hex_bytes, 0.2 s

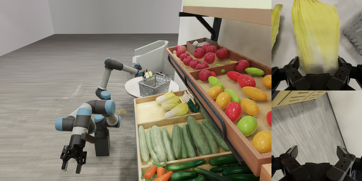R -291 679 558, -6 55 -83, -40 -78 -48, 85. L 158 1034 2405, 49 85 -17, 14 -27 -95, 77. Camera 1091, 0 44 90, 100 0 0

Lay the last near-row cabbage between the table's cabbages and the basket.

80080080080080080000A7F07F48248008008008DE
